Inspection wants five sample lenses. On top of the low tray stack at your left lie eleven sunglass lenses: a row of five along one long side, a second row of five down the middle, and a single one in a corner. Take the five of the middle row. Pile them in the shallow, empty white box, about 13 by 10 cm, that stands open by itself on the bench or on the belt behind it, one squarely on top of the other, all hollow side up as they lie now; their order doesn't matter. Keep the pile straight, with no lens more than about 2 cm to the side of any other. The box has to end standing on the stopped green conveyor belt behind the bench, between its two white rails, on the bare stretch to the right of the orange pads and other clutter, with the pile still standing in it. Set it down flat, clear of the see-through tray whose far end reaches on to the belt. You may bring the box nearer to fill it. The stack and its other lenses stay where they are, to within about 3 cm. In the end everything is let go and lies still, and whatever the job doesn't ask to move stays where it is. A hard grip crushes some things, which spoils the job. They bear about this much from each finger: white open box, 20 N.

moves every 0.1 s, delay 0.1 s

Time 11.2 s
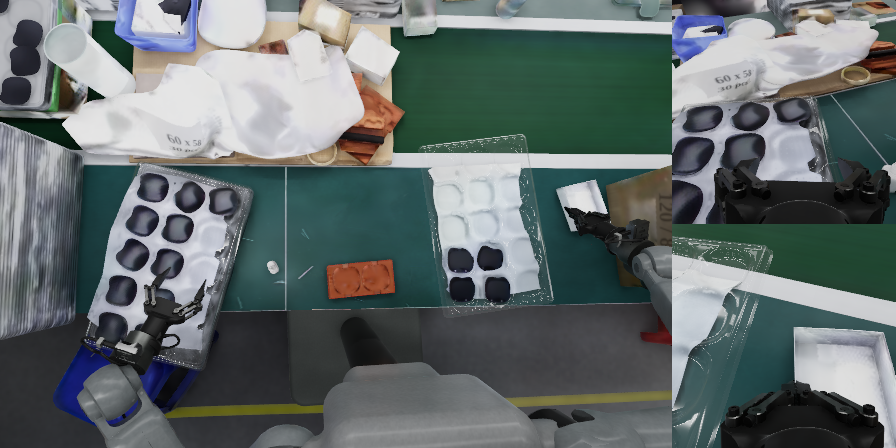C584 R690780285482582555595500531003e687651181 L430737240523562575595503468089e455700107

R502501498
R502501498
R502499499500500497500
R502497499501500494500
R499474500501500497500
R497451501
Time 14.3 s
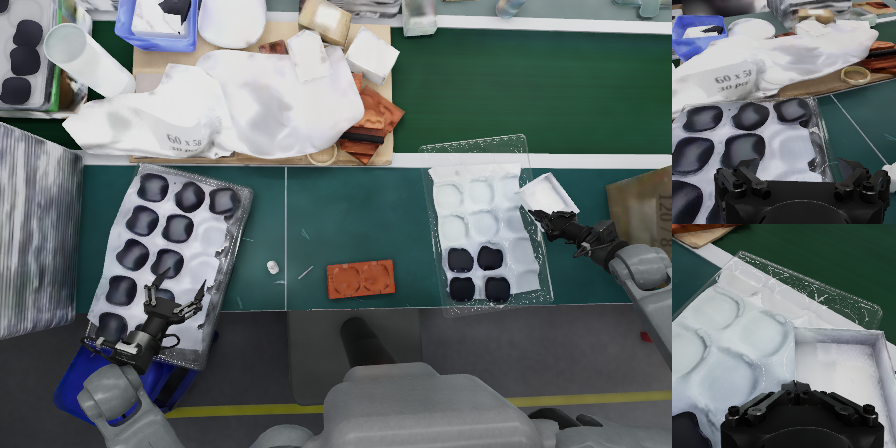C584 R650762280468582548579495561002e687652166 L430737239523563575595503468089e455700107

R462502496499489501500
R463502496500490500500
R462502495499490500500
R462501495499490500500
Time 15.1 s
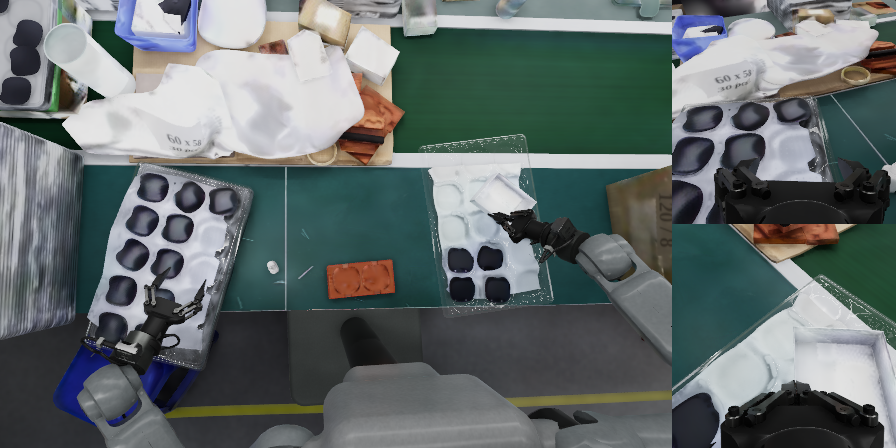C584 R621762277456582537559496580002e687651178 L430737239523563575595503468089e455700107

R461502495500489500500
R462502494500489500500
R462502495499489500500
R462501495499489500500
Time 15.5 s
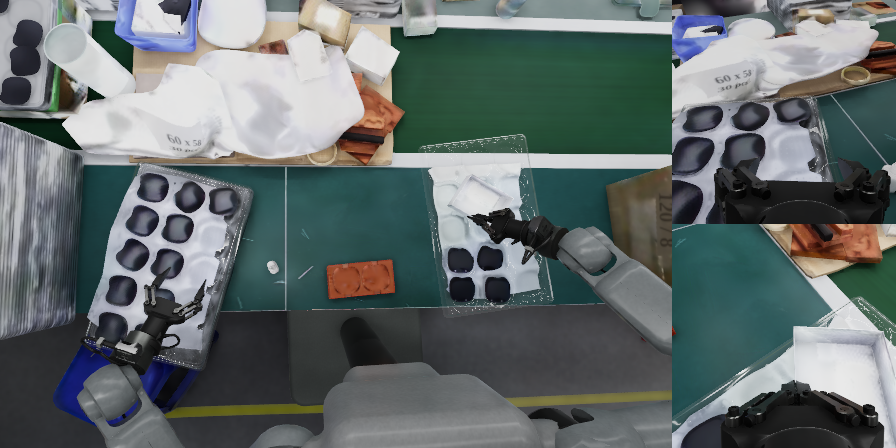C584 R606762275451582530548497588002e686650187 L430737239523563575595503468089e455700107

R462501495500489500500
R462501494500490500500
R461501495500489500500
R462501495499489500500
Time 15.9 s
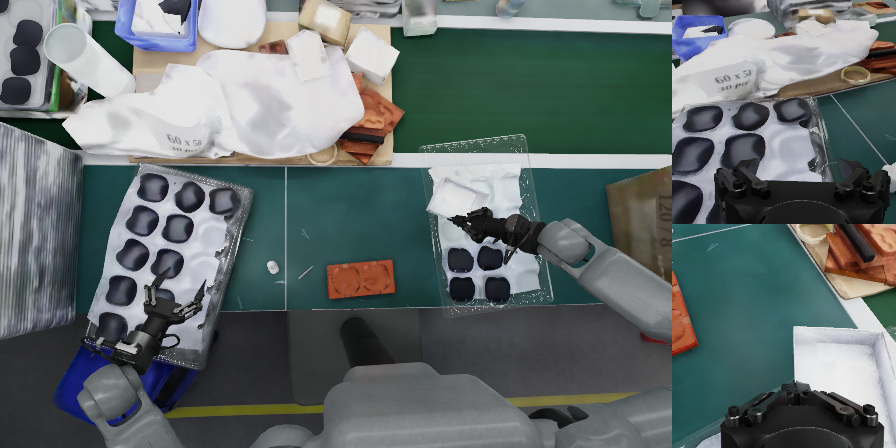C584 R592762273447582523535497594002e683650198 L430737239523563575595503468089e455700107

R462501496499489500500
R462501496500490500500
R463501496500490500500
R463502495499489500500
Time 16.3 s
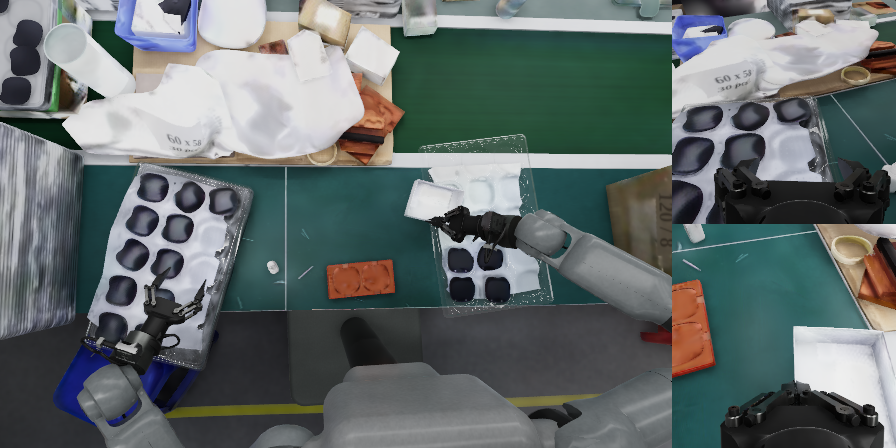C584 R577762271444582514521497598002e678650210 L430737239523563575595503468089e455700107

R462501496499489500500
R463501497500490500500
R463501496500490500500
R462502495500489500500
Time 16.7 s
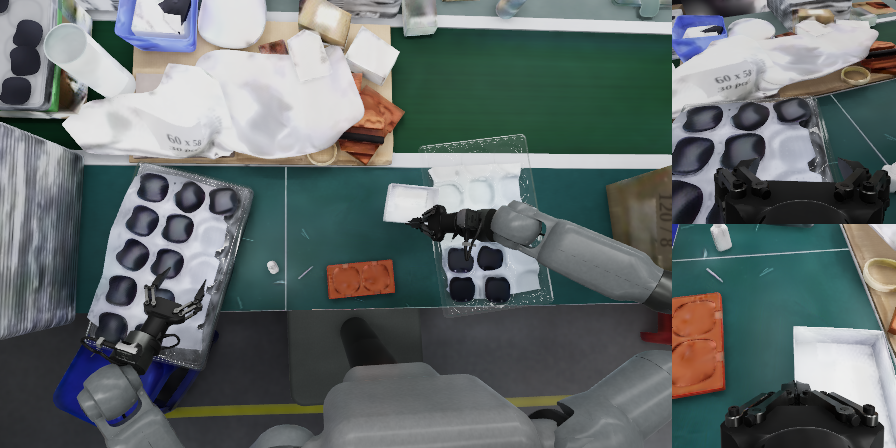C584 R563762269443582506507498600002e671650223 L430737239523563575595503468089e455700107

R462501496500489500500
R463501496500490499500
R462501496500490500500
R462501495500489500500
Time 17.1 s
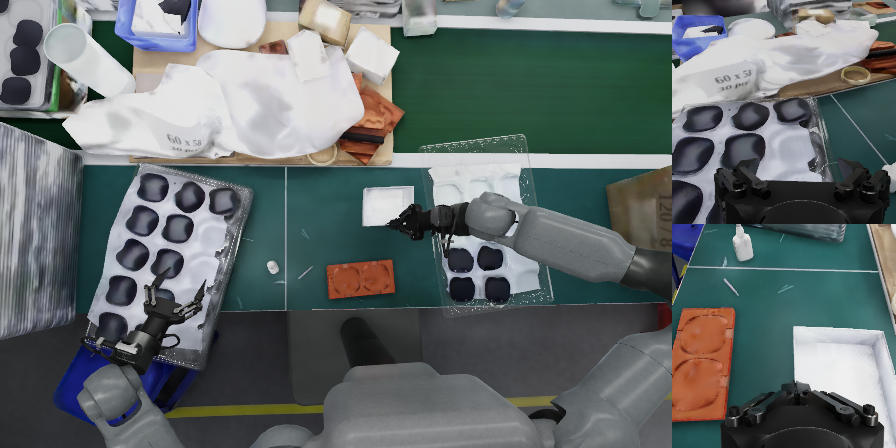C584 R548762268443582498493498600002e661651234 L430737239523563575595503468089e455700107

R463502496500489500500
R461501497500489500500
R463501497500490500500
R462501496500490500500
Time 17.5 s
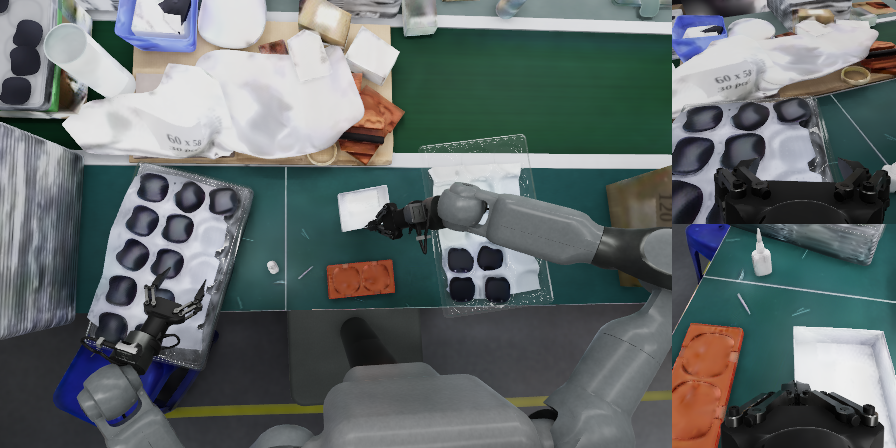C584 R534762266444582489479498598002e649652244 L430737239523563575595503468089e455700107

R462501495500490500500
R462501496500490500500
R462501496500490500500
R461502497500489500500
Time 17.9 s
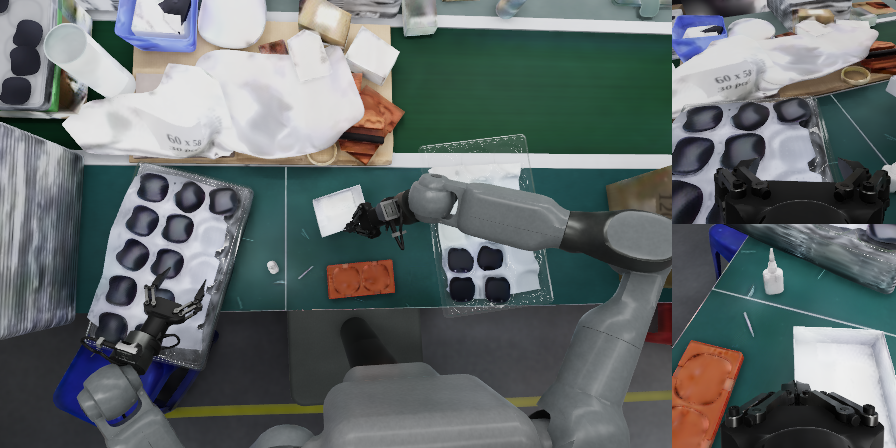C584 R520762264446582481466499594002e636653252 L430737239523563575595503468089e455700107

R462502496500489500500
R463507497500494500500
R463511496
R467512495
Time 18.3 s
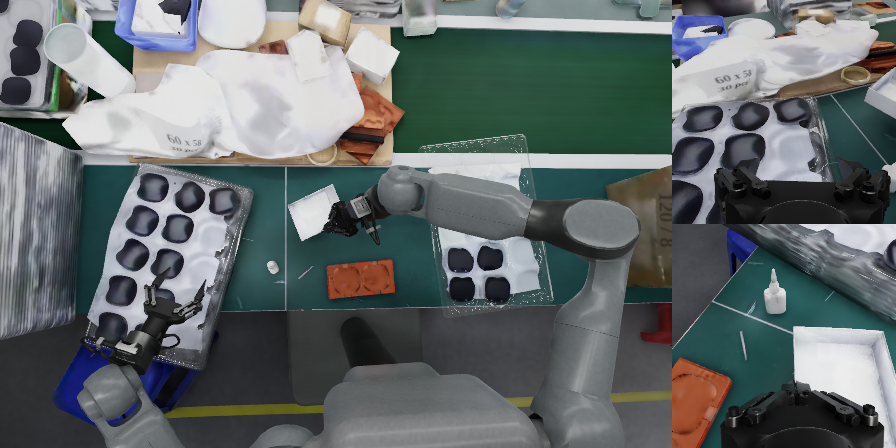C584 R505763263448582476456499590002e621656257 L430737239523563575595503468089e455700107

R476520495
R484530497
R493533497
R498530497
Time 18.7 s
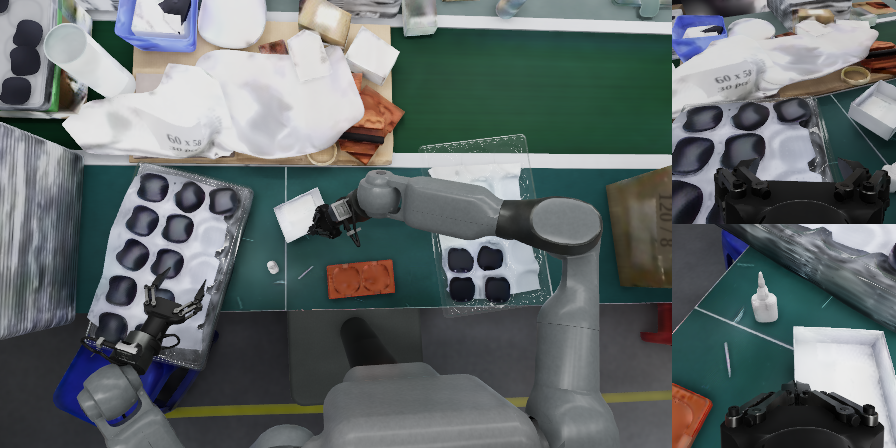C584 R497772262448582475456499590002e613662258 L430737239523563575595503468089e455700107

R500522499e497521496
R500516499e499519496
R499508498499501500521
R500504500500500499521
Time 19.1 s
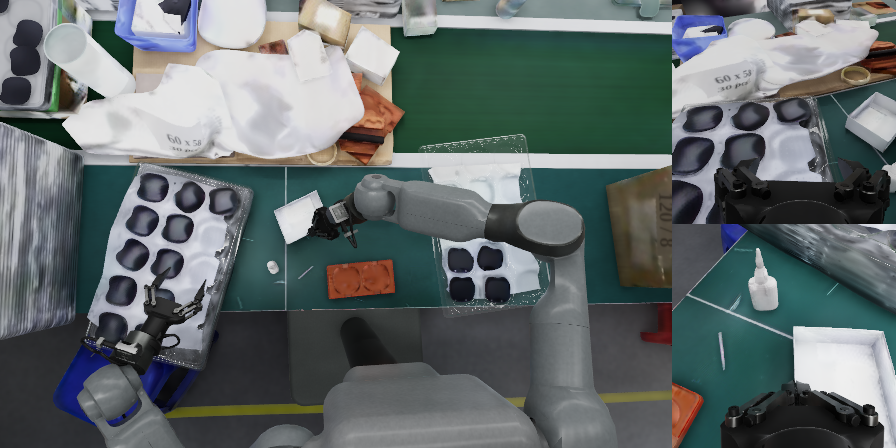C584 R496779261448582475456499590005e611669257 L430737239523563575595503468089e455700107

R500501500500500500515
hold
hold
hold
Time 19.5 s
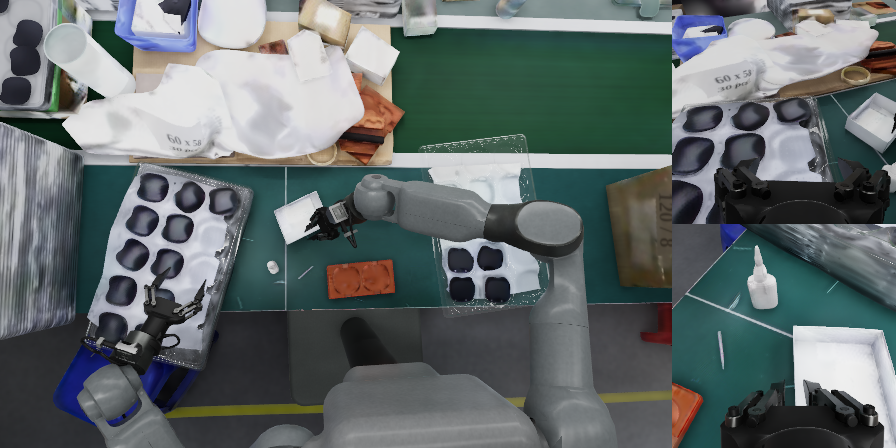C584 R497780261448582475456500590023e611668257 L430737239523563575595503468089e455700107

hold
R507490503
R514478507
R521466513
R525460515
R526467514501505500500
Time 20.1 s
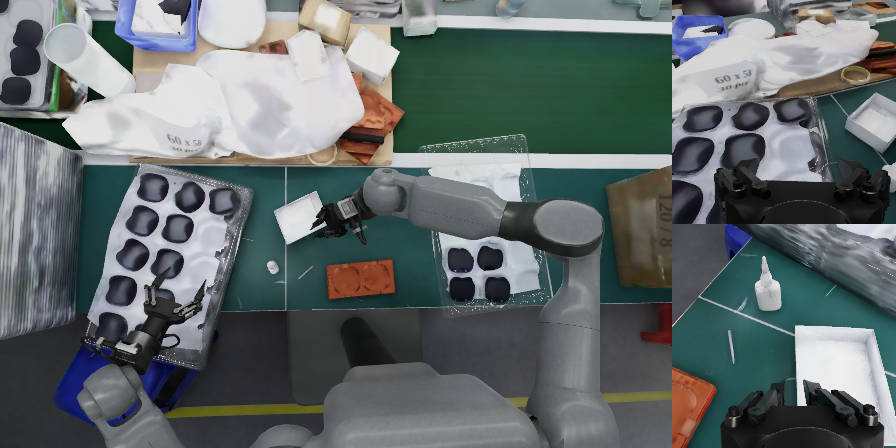C584 R502771263449582474455500589023e617664257 L430737239523563575595503468089e455700107

R525476511500509500500
R519486505499514501500
R513492504500518502500e534507486
R511496499499519502500
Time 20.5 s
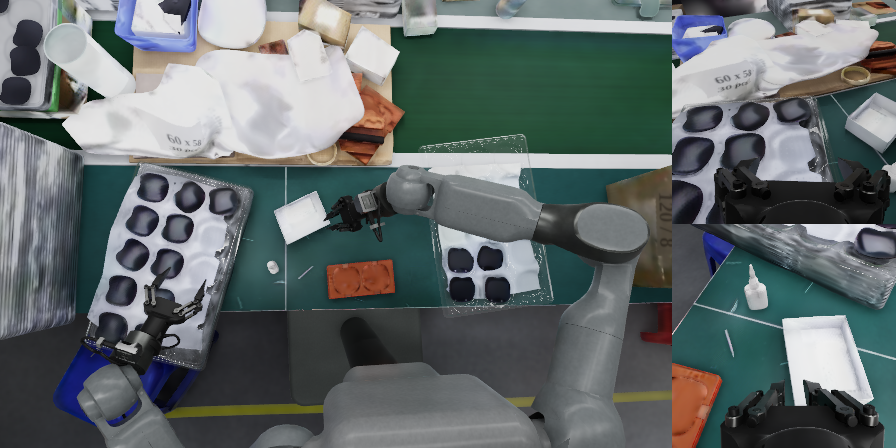C584 R510762268445582484471499596023e630659254 L430737239523563575595503468089e455700107

R510497497498519502500
R510497498499519502500
R510497498500519503500
R510498497499518503500e518501489
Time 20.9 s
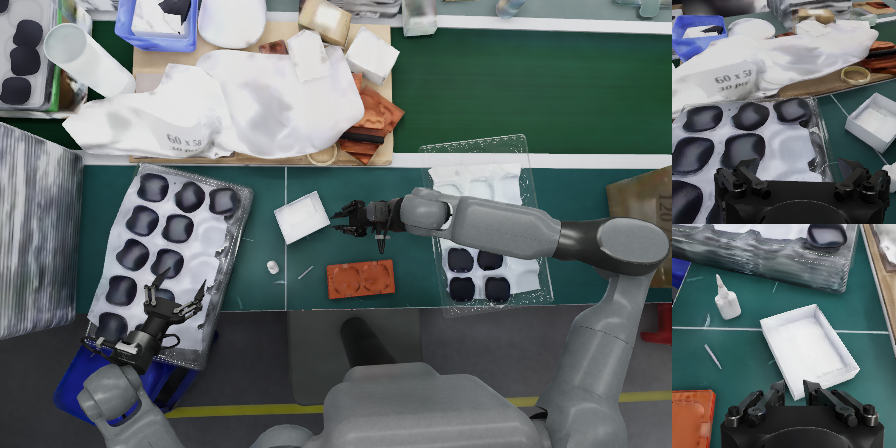C584 R514761270440580501499499600023e641663248 L430737239523563575595503468089e455700107

R511499496499519502500e514497492
R512499499500518501500
R510499496500518501500
R510500497500519502500
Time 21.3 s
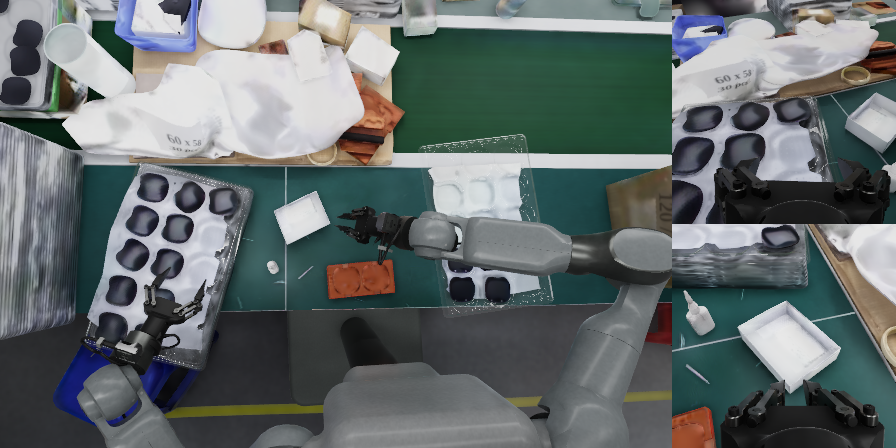C584 R518760271440578518527499596023e647665244 L430737239523563575595503468089e455700107

R508499495499518502500e504504496
R509499496499518502500e500501500
R508498497501517501500
R508499496501518501500
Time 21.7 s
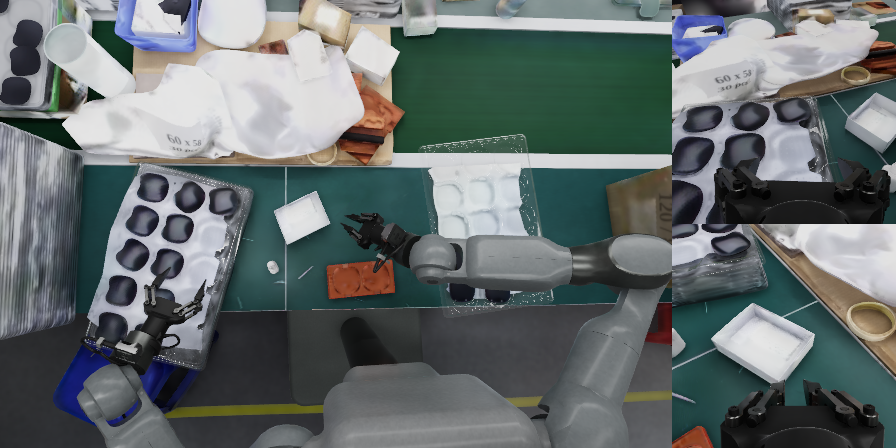C584 R522759272446576535554499584023e649669242 L430737239523563575595503468089e455700107

R506500494500518502500
R505499494500517502500
R505500495500517502500
R501500495499510502500
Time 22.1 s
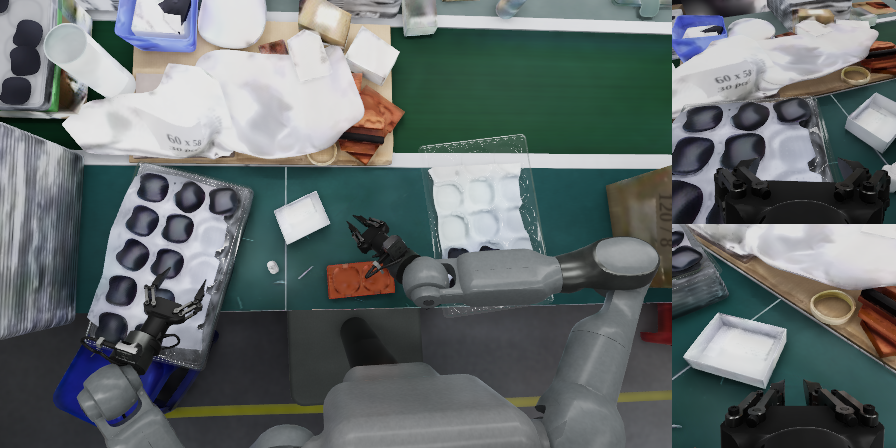C584 R527758273457574551575499566023e647676241 L430737239523563575595503468089e455700107

R500500494499508501500
R504498500501511501500
R501500496501510501500
R500501496500506500500
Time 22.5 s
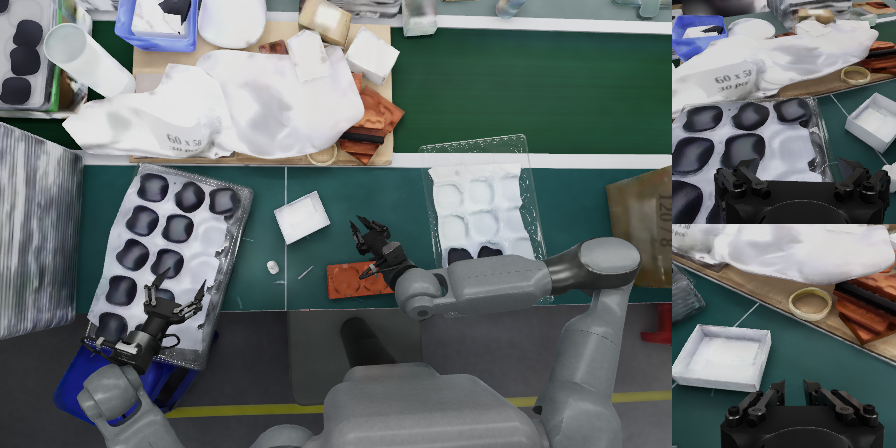C584 R529758273465573558585499553023e644682241 L430737239523563575595503468089e455700107

R499500496500505501500
R502498499500508501500
R502499498500510501500
R500499498500509501500
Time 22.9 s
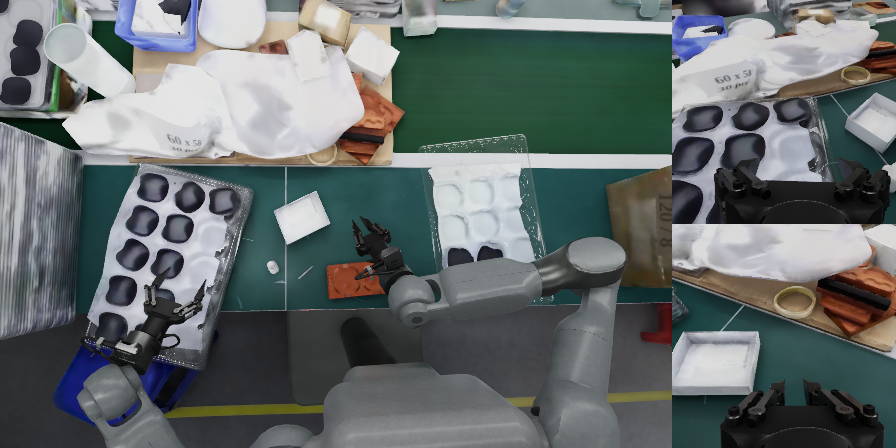C584 R531758272471573562590499543023e640685241 L430737239523563575595503468089e455700107

R498501497500504500500e491501505
R498501499e496497504
hold
hold
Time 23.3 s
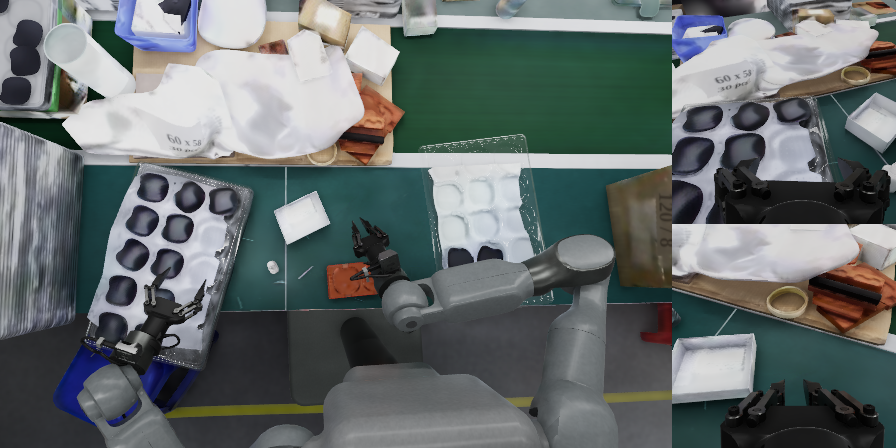C584 R531758272474573564593500537023e637687242 L430737239523563575595503468089e454700108

hold
L500501506497507501500
L499503512494515503500
L497503516493517504500
L497505515492517504500
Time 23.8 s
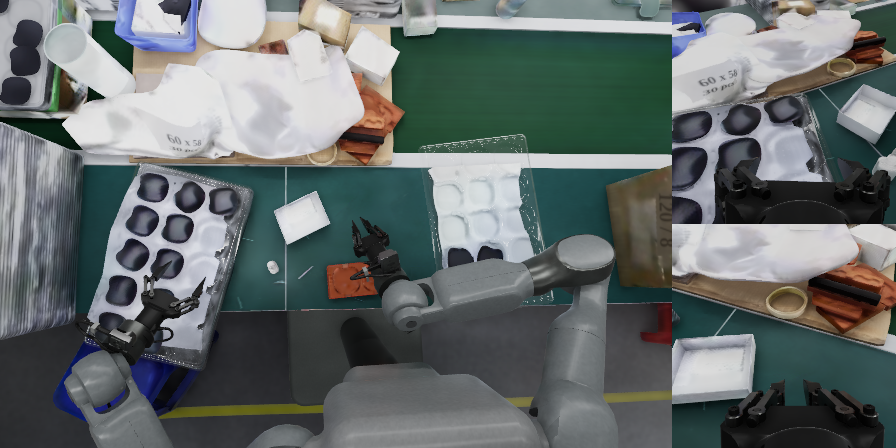C584 R531758272475573564593500537023e637687242 L430738242531567567589503455089e444696113

L497505515493517505500e452469534
L496505515493517505500e455466535
L497506513493517505500
L496506514493516506500
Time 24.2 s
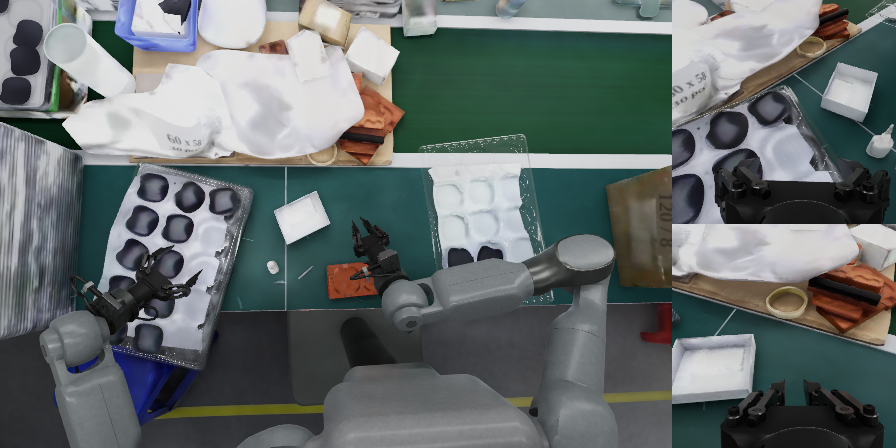C584 R531758272475573564593500537023e637687242 L430739248542576550575503434089e424683127

L496505515494516506500
L497504515495517506500e472458543
L496504514495517507500e476454545
L495506513494517508500
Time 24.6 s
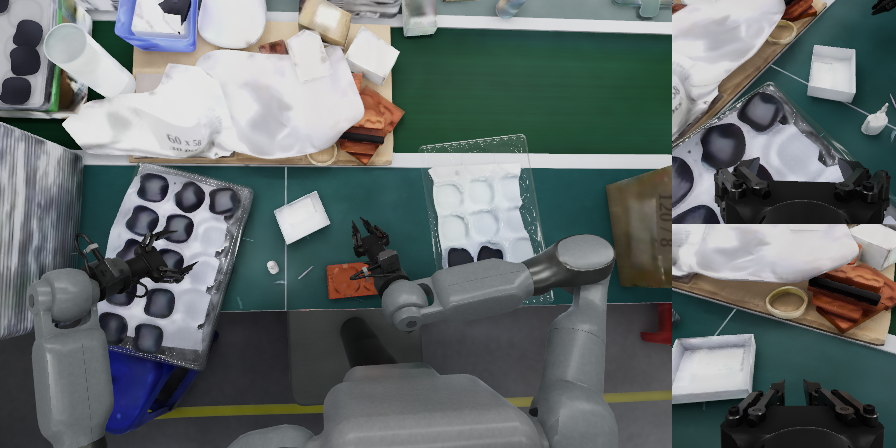C584 R531758272475573564593500537023e637687242 L429741254545583533555503417089e412668144

L495507513495516508500
L494505514496516508500
L495505513497516508500
L494506513497517509500
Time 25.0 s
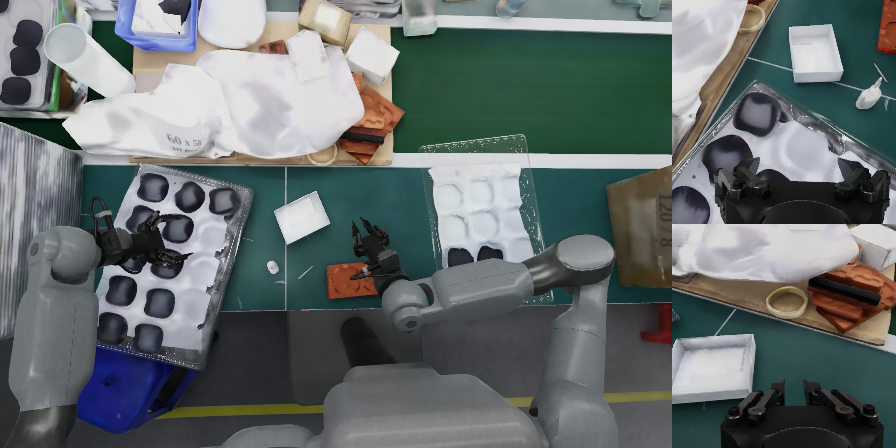C584 R531758272475573564593500537023e637687242 L428742260542589517532503405089e406649164

L495507512497517509500
L495506514498516509500
L495506513498516508500
L495505514499517508500
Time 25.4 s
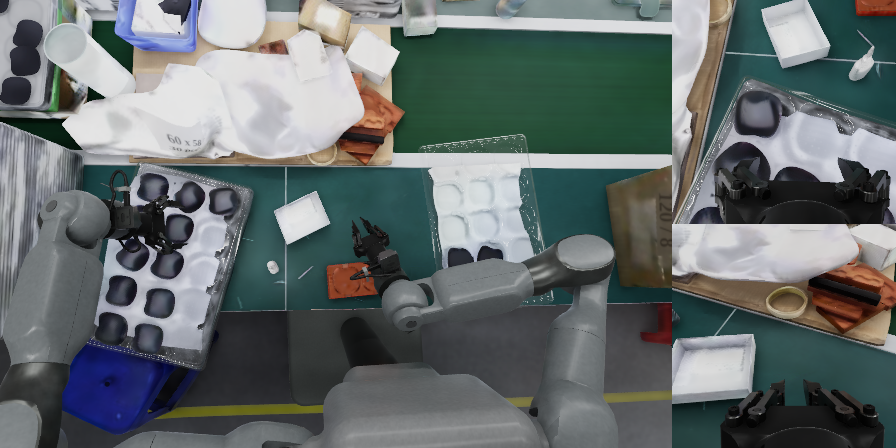C584 R531758272475573564593500537023e637687242 L426744265533594505507503400089e409636183

L495504516500517509500
L496503516501517509500
L497503516501517508500
L498504516502516508500
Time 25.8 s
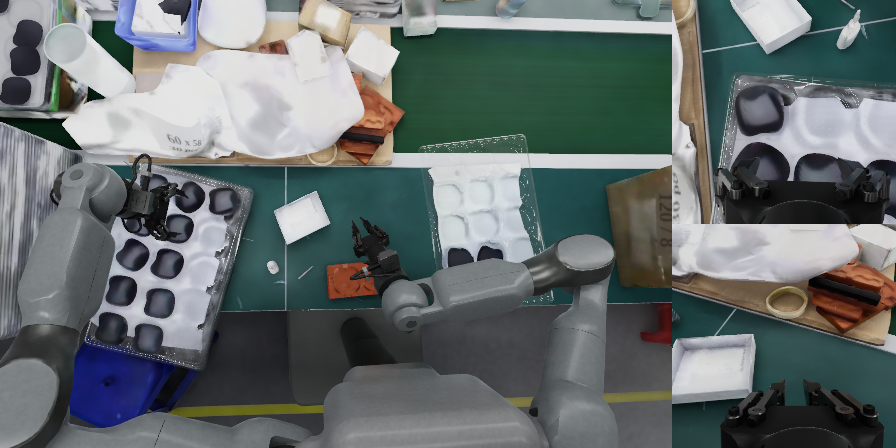C584 R531758272475573564593500537023e637687242 L424746271521598498481502402089e413631196

L498504516503517508500
L499503515502517507500
L501502508501510504500
L499502508502508503500
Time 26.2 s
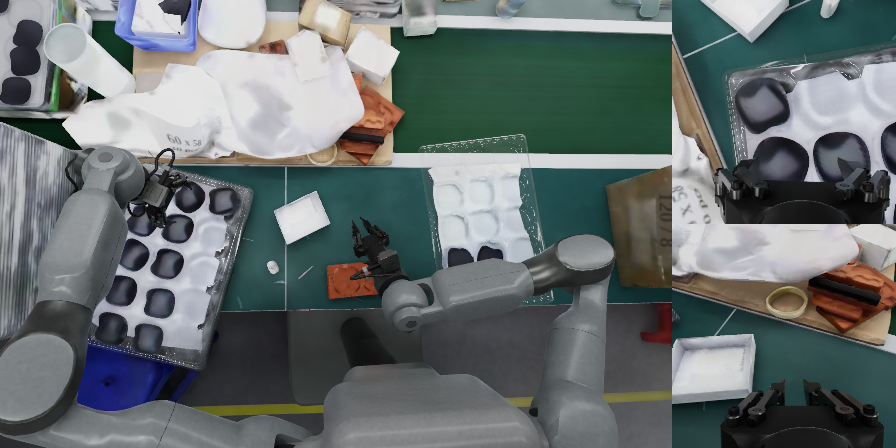C584 R531758272475573564593500537023e637687242 L422747277510599497459501409089e417629204

L498503509502510504500
L500503509502511504500
L501501505501506502500
L501501503501504502500
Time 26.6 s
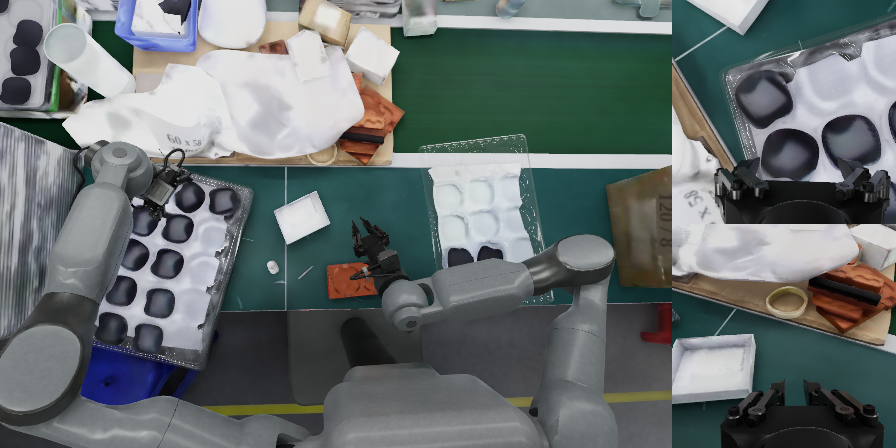C584 R531758272475573564593500537023e637687242 L421748281504600499448502415089e418628206

L501502504501506502500
L502502504501506502500
L501501504502505502500e499504499
L501501505502506501500e498504499
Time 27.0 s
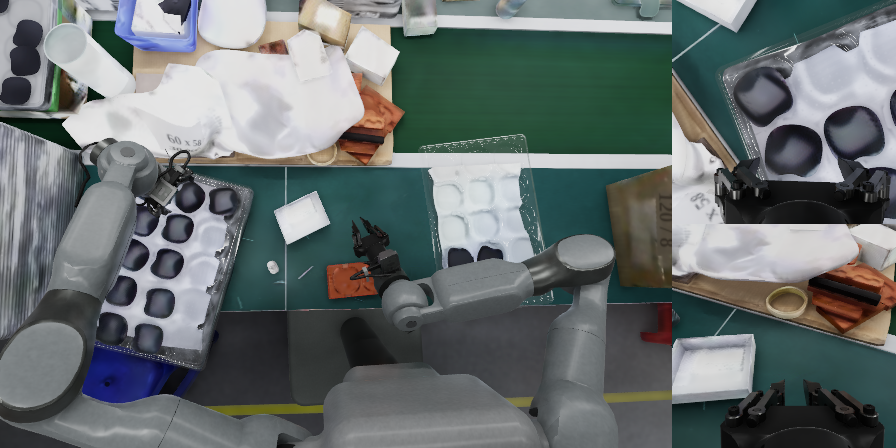C584 R531758272475573564593500537023e637687242 L420749283501600501441501419089e419628207

L502502504501505501500
L500502502501503501500
L501501502
hold
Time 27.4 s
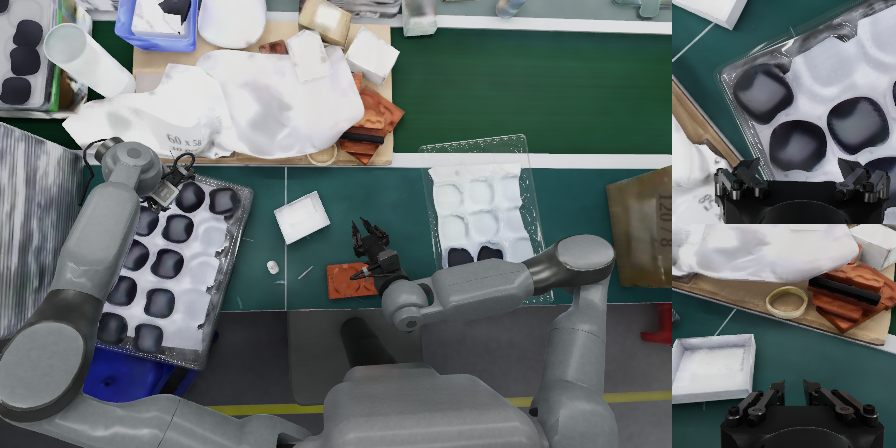C584 R531758272475573564593500537023e637687242 L420749284499600503437501422089e418629207

hold
hold
L502512499
L502524499499501500500
L500528498
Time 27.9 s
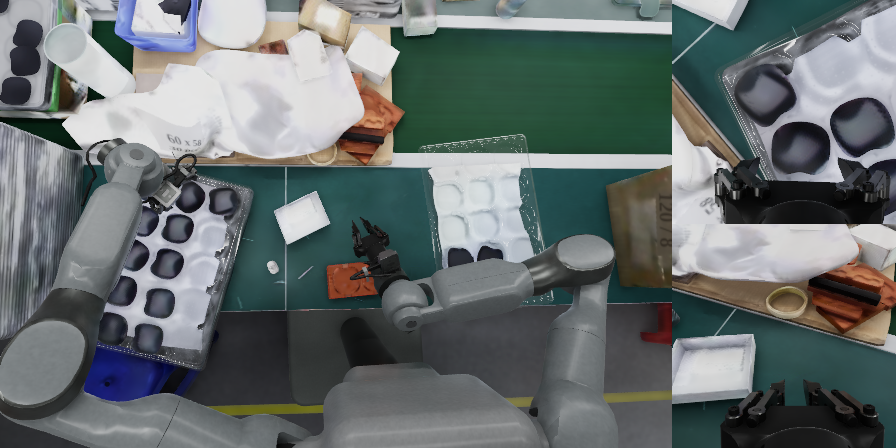C584 R531758272475573564593500537023e637687242 L421752284500600503436502423089e419630208

L499524500
L498519500
L498516500
L498511501
